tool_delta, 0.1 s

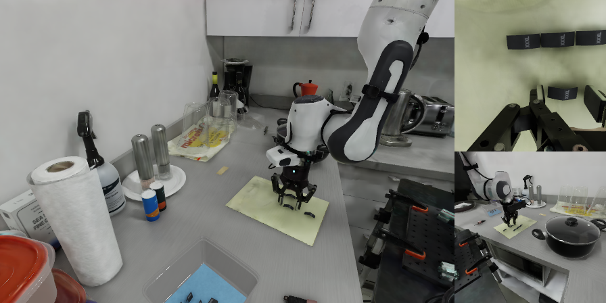R 203 478 542, -1 100 0, 86 0 -50, 48. Camera 495, 1 47 88, 100 -1 0

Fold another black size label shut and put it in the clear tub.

R500500502500500500496
